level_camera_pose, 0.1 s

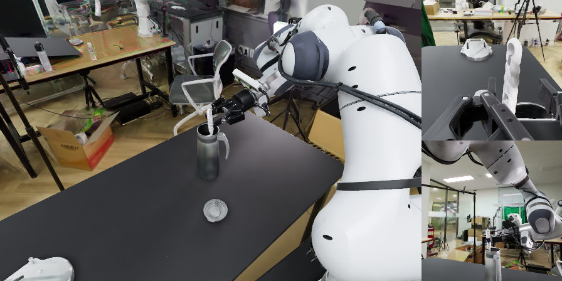R 4 510 752, -82 23 -52, -54 -1 84, 53. Camera 803, 0 63 78, 100 0 0
R501627438418523448446499584053

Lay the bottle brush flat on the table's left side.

R499627435418525449446497584053
